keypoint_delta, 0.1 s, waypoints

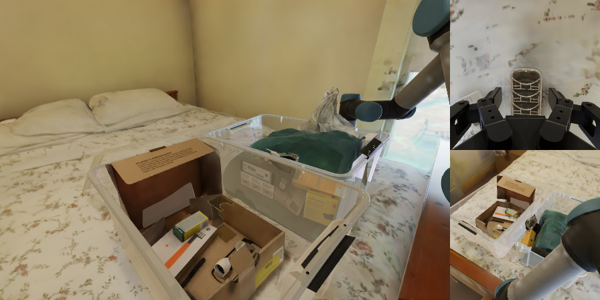R 545 479 925, 2 100 -9, -51 9 86, 62. Camera 453, -1 41 91, 100 2 0

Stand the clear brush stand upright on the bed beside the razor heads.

R501468502501500496495500503
